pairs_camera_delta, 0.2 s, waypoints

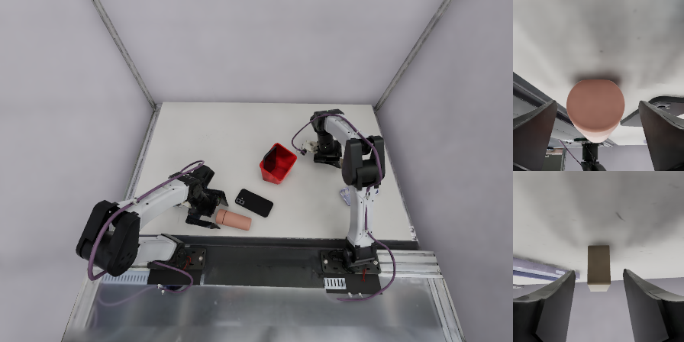R 346 -45 954, 34 54 77, 26 -84 48, 55. L -140 168 849, 19 53 83, 27 -84 47, 90. Camera 848, -1 -49 -87

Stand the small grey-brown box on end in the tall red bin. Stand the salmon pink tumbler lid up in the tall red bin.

R: position x=+2 y=-2 z=+0 rotation rx=+0.3 ry=+0.0 rz=+0.4 grip=-1 | L: position x=+0 y=+0 z=+0 rotation rx=-0.1 ry=+0.3 rz=+0.4 grip=+1
